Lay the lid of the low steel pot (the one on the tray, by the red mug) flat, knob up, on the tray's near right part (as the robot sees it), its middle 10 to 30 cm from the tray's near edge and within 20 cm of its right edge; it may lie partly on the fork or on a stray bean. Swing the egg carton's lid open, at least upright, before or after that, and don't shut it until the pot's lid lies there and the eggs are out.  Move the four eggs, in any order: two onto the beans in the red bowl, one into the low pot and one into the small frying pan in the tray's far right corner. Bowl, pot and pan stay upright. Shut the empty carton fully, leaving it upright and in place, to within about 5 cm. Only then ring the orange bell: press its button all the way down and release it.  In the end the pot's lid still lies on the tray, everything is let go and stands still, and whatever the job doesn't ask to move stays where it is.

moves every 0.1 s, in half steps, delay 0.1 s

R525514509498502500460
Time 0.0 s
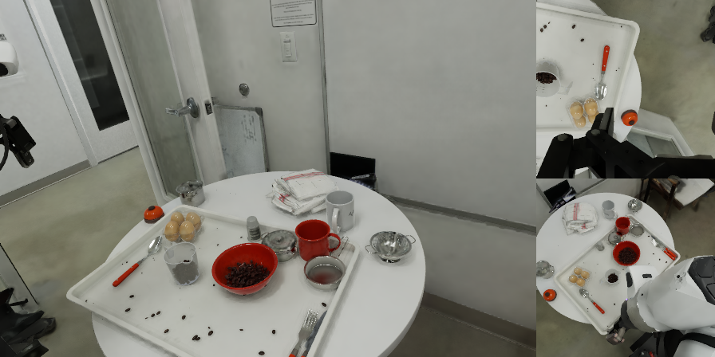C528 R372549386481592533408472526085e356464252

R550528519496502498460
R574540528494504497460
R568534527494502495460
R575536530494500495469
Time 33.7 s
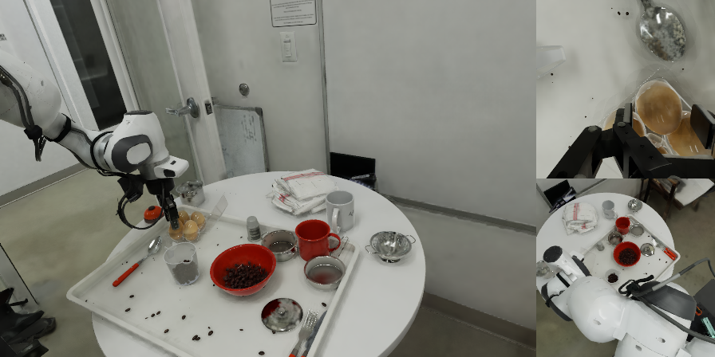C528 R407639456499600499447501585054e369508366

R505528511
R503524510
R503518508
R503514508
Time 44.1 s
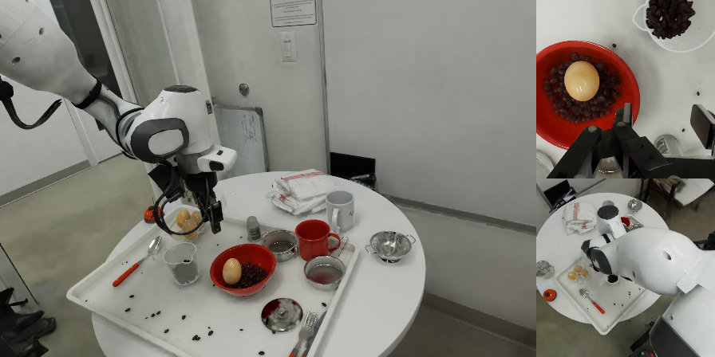C528 R446620421497600503446496584054e385484349

R473496572493502493500
R480500556493502493500
R480504560495502491500
R477506564495502491500
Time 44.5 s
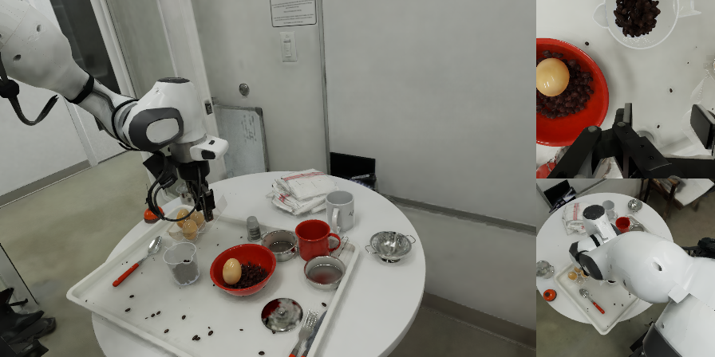C528 R440617431497600502446496584054e382486351

R472506576495502493500
R480508560495502493500
R477512564495502493500
R475516570495502493500
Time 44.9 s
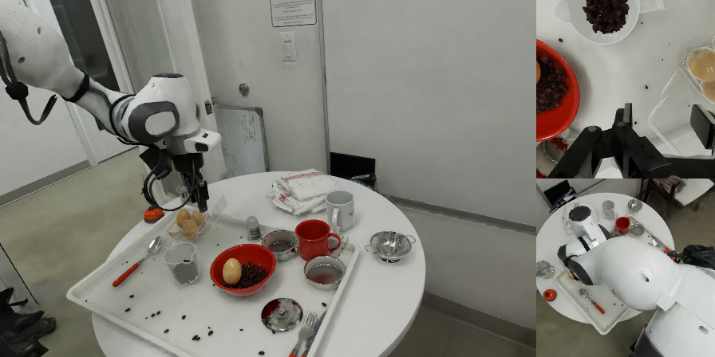C528 R435616440497600502446496584054e380489355

R468518581495502493500
R475518564495502493500
R475528566495502491500
R475536570495502491500
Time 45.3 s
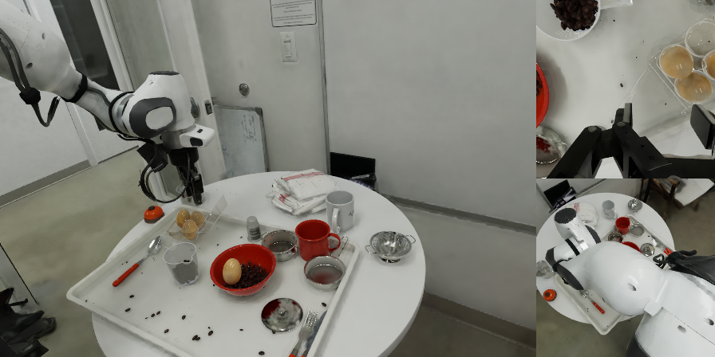C528 R430616450497600502446496584054e379494358

R472538574495502493500
R477536564495502493500
R485544551495502491500
R490550537497502492500
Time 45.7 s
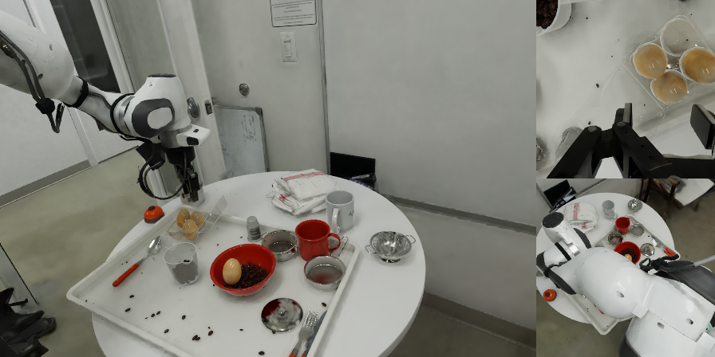C528 R425619459497600501446497584054e378501362

R493552529497502492500
R494550523497502494500
R496542522497502494500
R496536520497502494500
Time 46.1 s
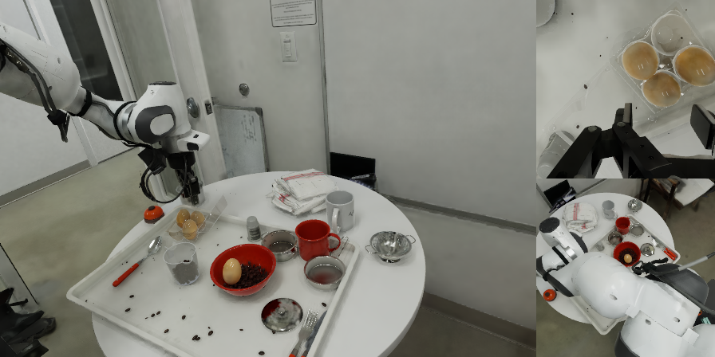C528 R424625462497600501446498584054e378507365

R496532518498502496500
R494530516
R495530514
R495528514
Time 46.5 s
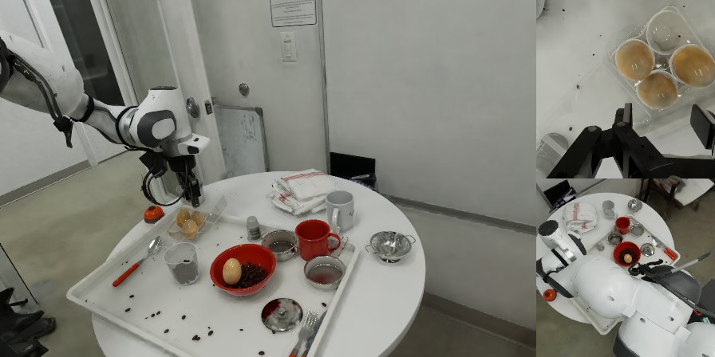C528 R423628464498600501446498584054e378510366

R497524510498504496500
R497520508496504496500
R497516506
R500514504
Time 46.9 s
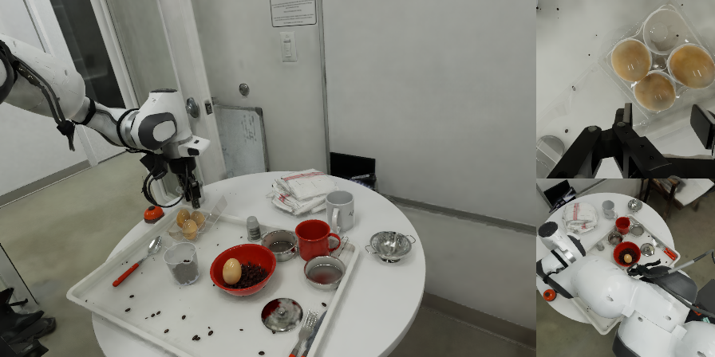C528 R423629465498600501446498584054e378512366

R500514504
R500514502
R500512500
R500510500
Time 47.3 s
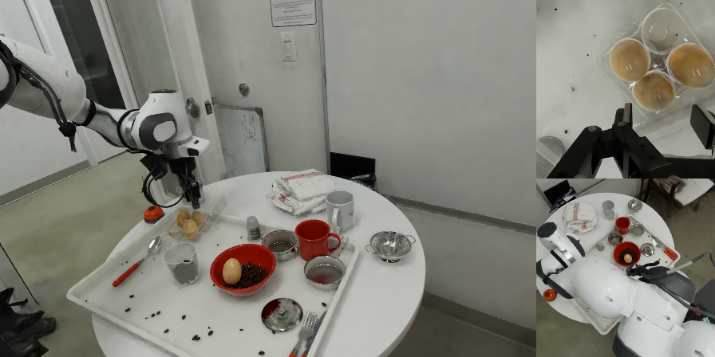C528 R423630466499600500447499585054e378514367

R500504502
hold
hold
hold
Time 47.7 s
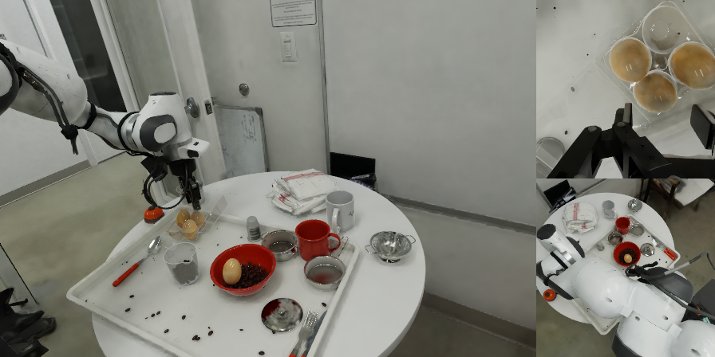C528 R423631466500600499447500585054e378515367

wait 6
R498518498500502500500
R498534498500506500500
R498544500500508500500
R498548504502508500500
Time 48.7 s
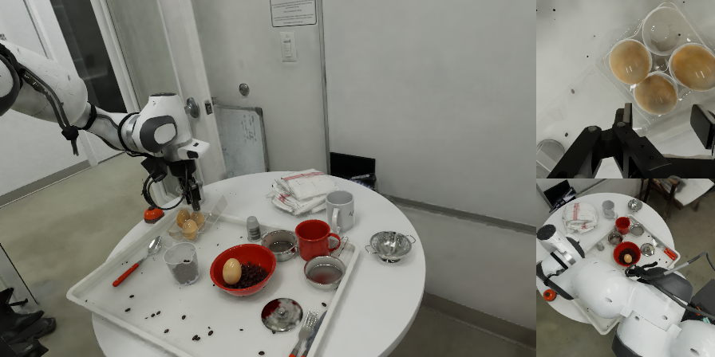C528 R423633465500600499449501586054e378516367

R499544510504506500500
R503536514506506499500
R504530519506506499500
R504526519508506499500
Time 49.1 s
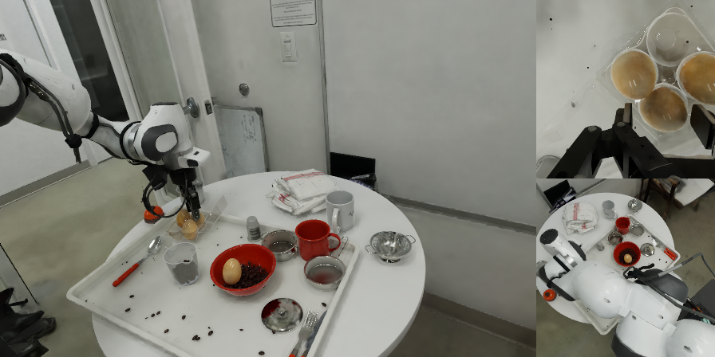C528 R422639464500600497451503587054e378519368

R504526519508506501500
R504526519508506501500
R504522519508504501500
R504516519508504501500
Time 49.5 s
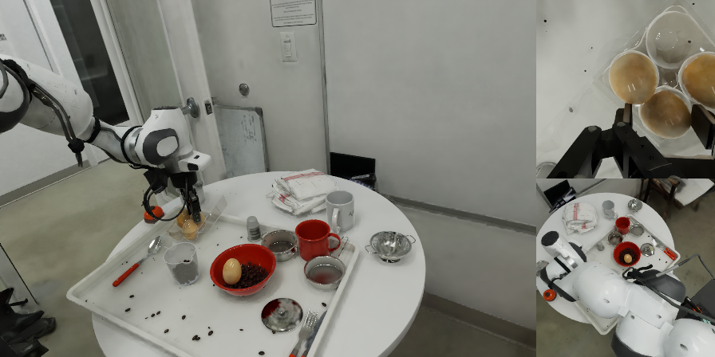C528 R422641464500600496452503588054e379521368

R504512519508504501500
R504508519508502501500
R502508518508502501500
R502508516508502501500
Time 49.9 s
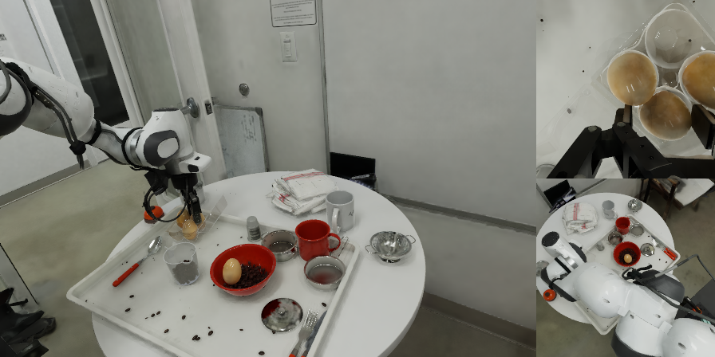C528 R422642464500600497453503588054e379522369

R503508512506502501500
R501506508
R502502504
hold
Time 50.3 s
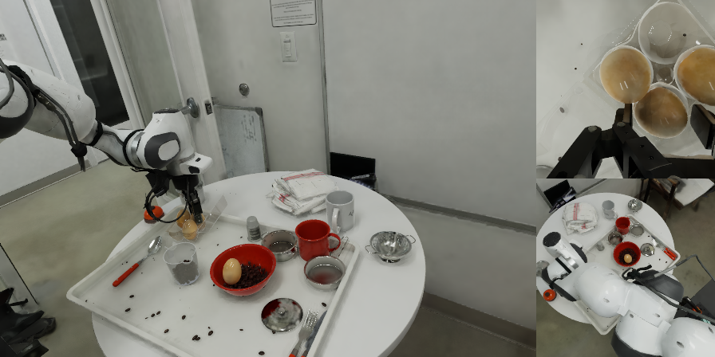C528 R423643466500600500454501589054e379523369

hold
hold
hold
R498498498500498500460
R498496498500498500460
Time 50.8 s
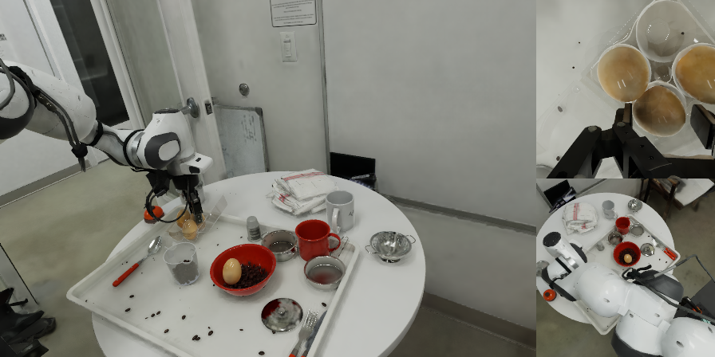C528 R423643467500600500454500589052e379523369

R498496498500498500460
R498496498500498500460
R498450498500500502460
R496404498500500502460
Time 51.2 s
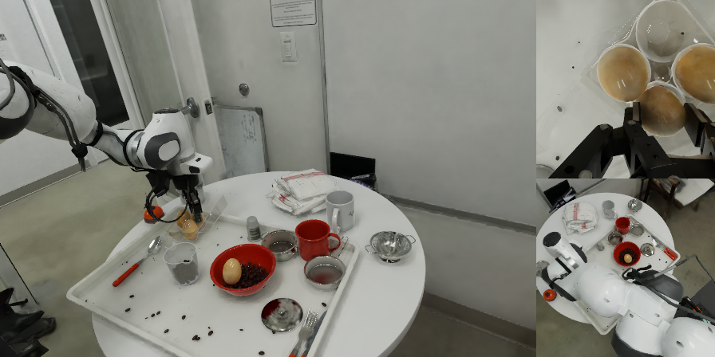C528 R423643467500600500454500589040e379522369

R503364486498500502460
R512342465
R532350425492500501490
R547366394490500499490
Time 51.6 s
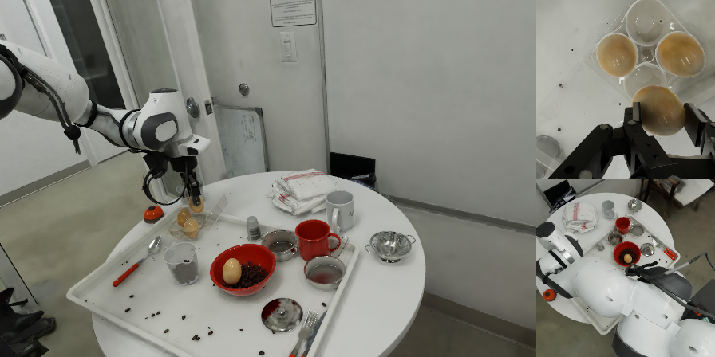C528 R425627470500600504454496589040e379514367

R551404376490500499490
R547434372490500501490
R544454378490498501490
R528472406492498499490
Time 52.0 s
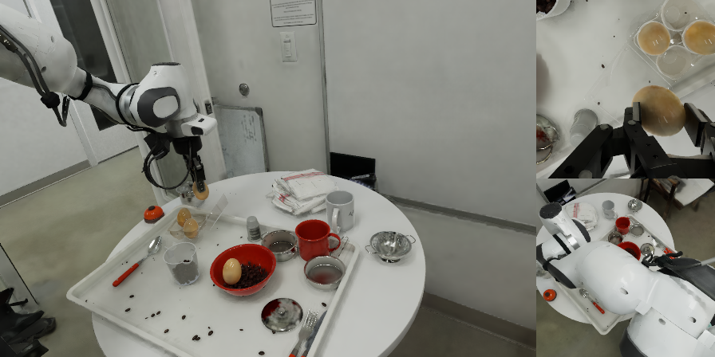C528 R434612458500600503454497589040e380499361

R533478413
R537480415
R547480408
R540480424
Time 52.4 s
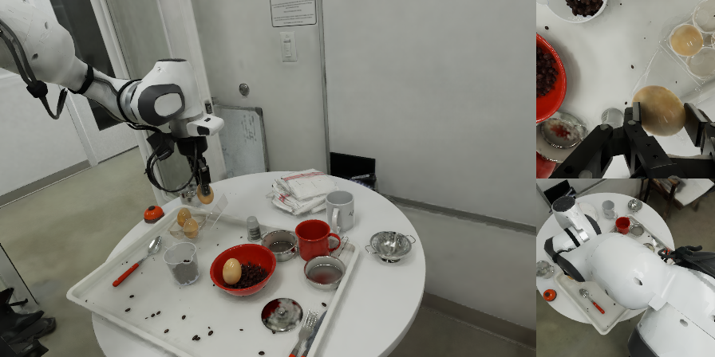C528 R440610448499600501454499589040e381493357

R542482422
R544484418
R551486411
R540488426
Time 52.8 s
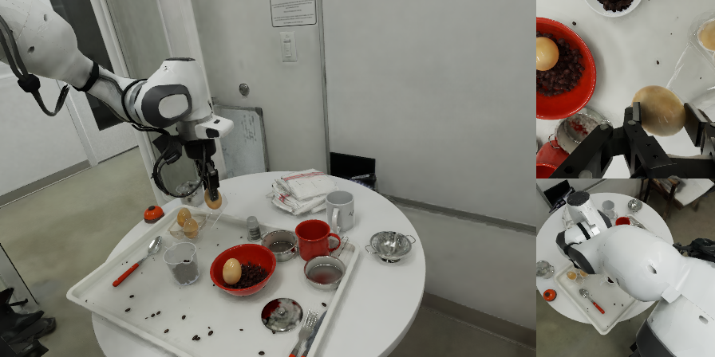C528 R447609439499600501454499589040e383489353

R542492424
R544496422
R551500415
R539498430
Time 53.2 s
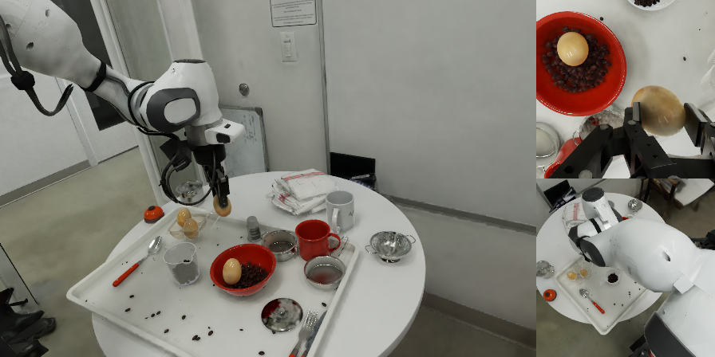C528 R454610429499600500454499589040e386486351

R539502430
R539508430
R542512426
R534508437
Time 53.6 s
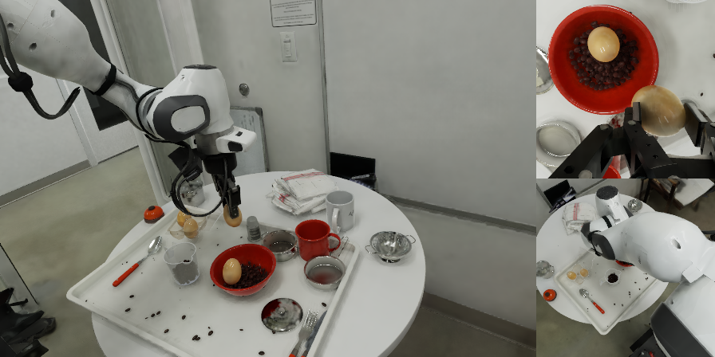C528 R461613420500600500453500589040e389485349

R527514448
R520516462
R513520471
R510522477
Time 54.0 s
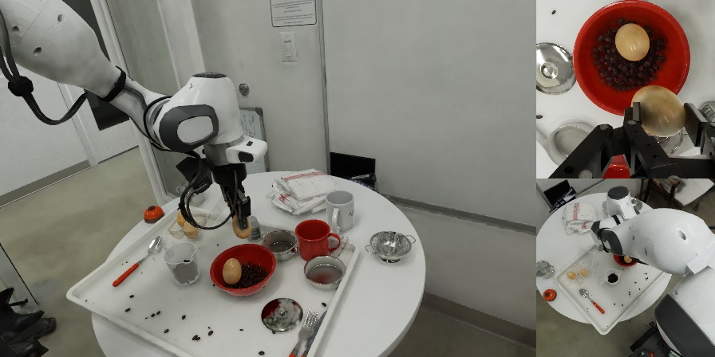C528 R466616412500600499453501588040e392485347

R510522481
R512522485
R511520487
R511518487
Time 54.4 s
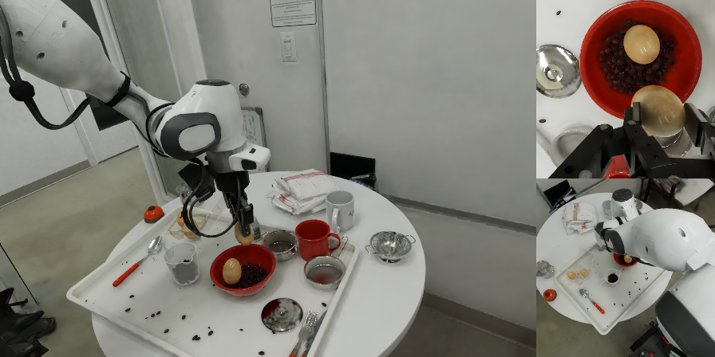C528 R467619410500600499453501588040e393486347

R511518487
R511516487
R509512491
R507506495
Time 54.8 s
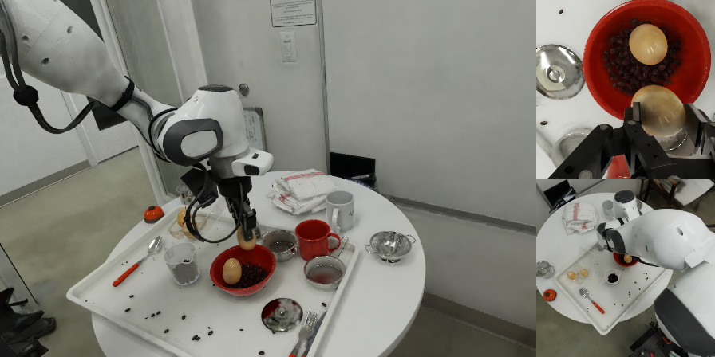C528 R468621408500600499453501588040e394487348

R504504496
R504502498
R504502496
R502502496
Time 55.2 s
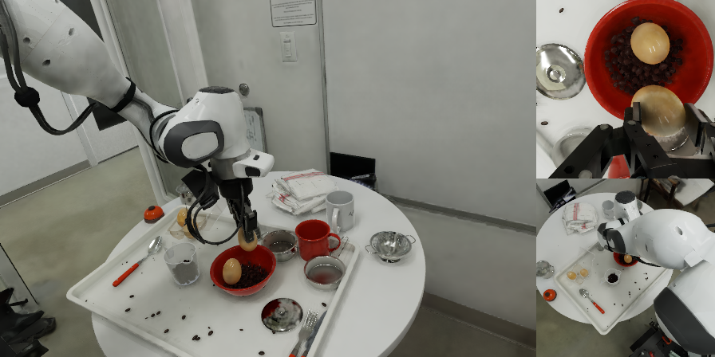C528 R468622408500600500453500588040e394487348

hold
hold
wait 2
R500526500
R500548498
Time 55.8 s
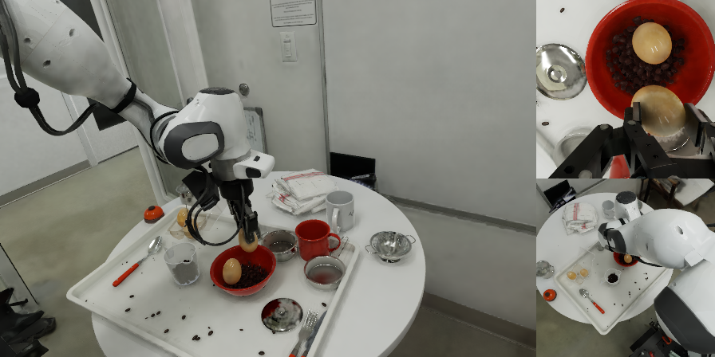C528 R469622408500600500454500589040e395487348

R500564496
R502554496
R504548498
R506538503
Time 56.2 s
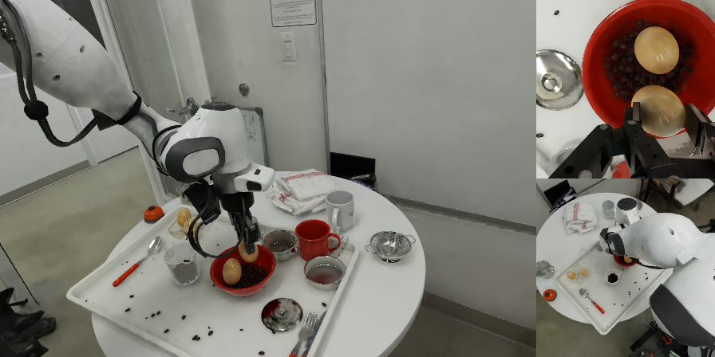C528 R468630407500600500454500589040e396491350

R507532507
R509528509
R509524509
R509522509
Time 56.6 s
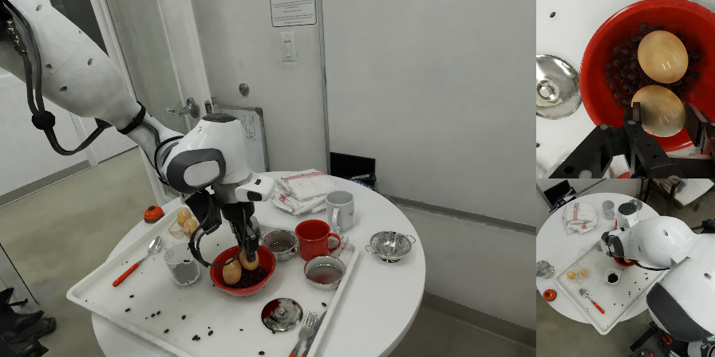C528 R467635406500600499454500589040e397493351

R509522509
R509522509
R509520509
R509514509
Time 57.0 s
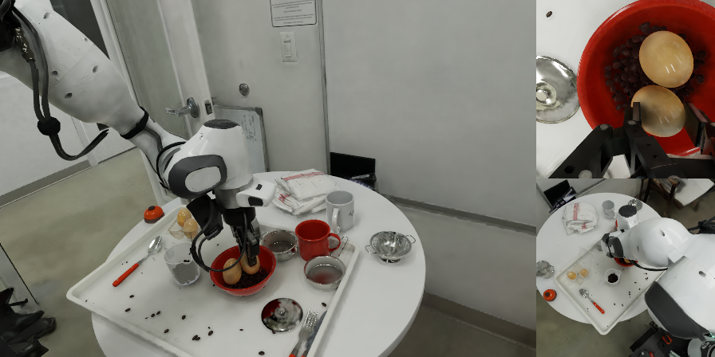C528 R468638406500600500454500589040e398495352

R507510511
R507504511
R507502511
R507502509
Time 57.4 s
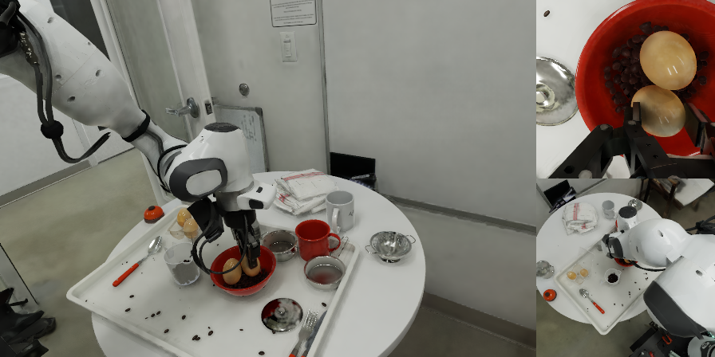C528 R468639406500600499454501589040e398496352

R507502509
R505502507
R504502504
hold
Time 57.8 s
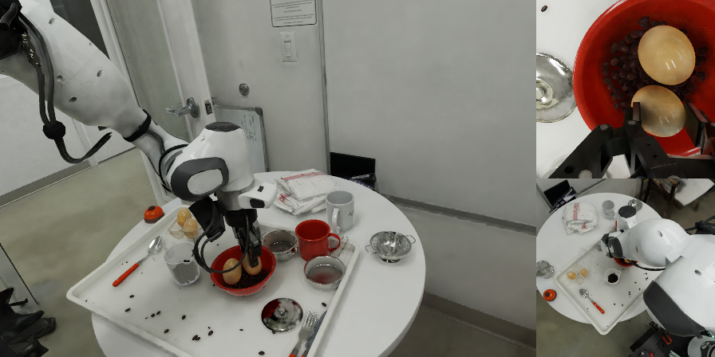C528 R468639407501600500454500589040e399497353

hold
hold
hold
hold
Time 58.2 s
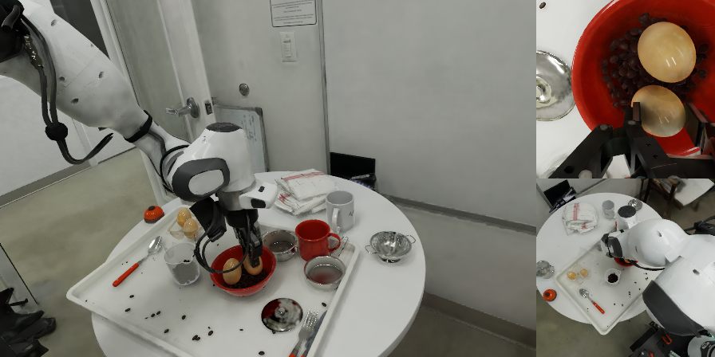C528 R469639407501600500454500589040e399497353

hold
hold
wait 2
R498496500500500502514
R500494500500500500514
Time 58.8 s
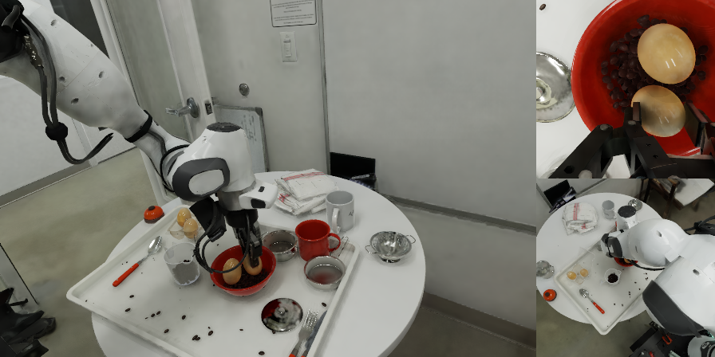C528 R469639407500600500454500589040e399497353

R498450502500498500514
R498408502500494500508
R474386523500478500500
R452380541498464500500
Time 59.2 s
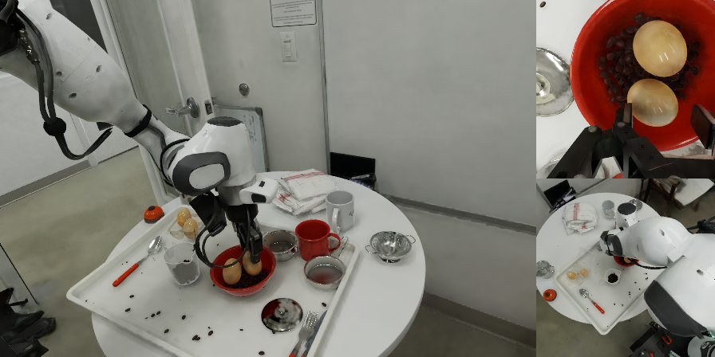C528 R469635409499600501452499588054e398495352

R431404551498460498500
R420434552496460498500
R425462545496464496500
R429480543494464495500
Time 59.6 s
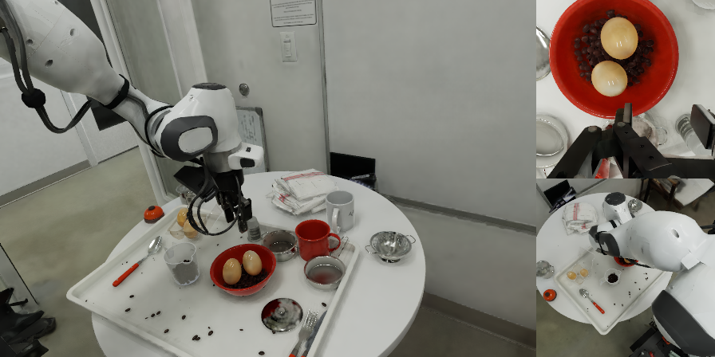C528 R461620419498600502436497577054e393488349

R433486544494464495500
R439486546496466498500
R440484554496466498500
R442484558496464496500
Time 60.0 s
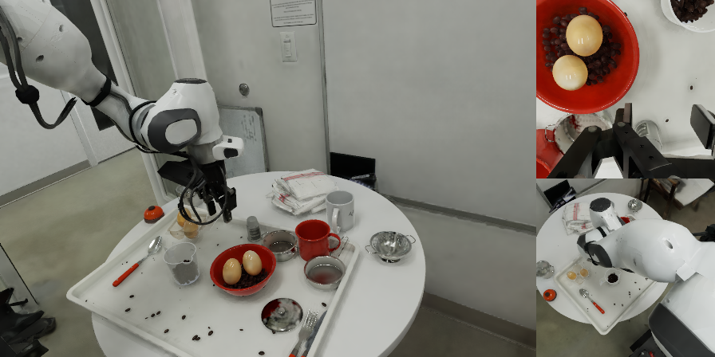C528 R450618428498600501424498565054e389487350

R446488557496466496500
R444496561496464496500
R443502563496464496500
R450508561497466494500
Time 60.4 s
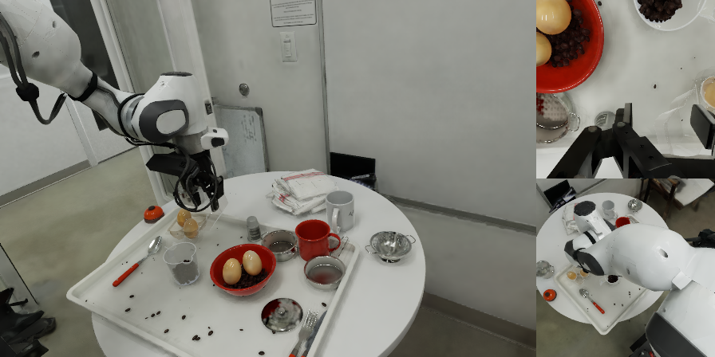C528 R440616437497600501414497550054e387488351

R449514565497466494500
R447518567497464494500
R449520565497466494500
R449524567497464494500
